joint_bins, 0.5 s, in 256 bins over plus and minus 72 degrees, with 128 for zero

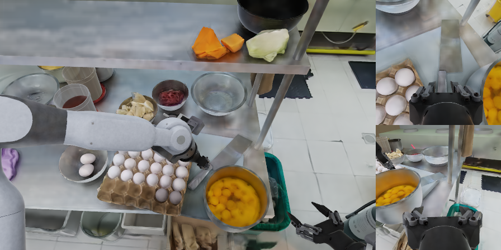R joints -152 48 114 121 66 -21 -46, 298 -444 146, 76 34 -56, 38 -92 -3, 89. L joints 118 84 -86 -96 -167 29 -32, 450 -151 93, 20 -32 -93, -57 -80 15, 38. Camera 58 -122 882, 58 4 -81, 6 -100 0

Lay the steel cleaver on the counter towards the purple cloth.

128 128 128 128 128 128 128 254 144 129 122 136 140 130 124 104
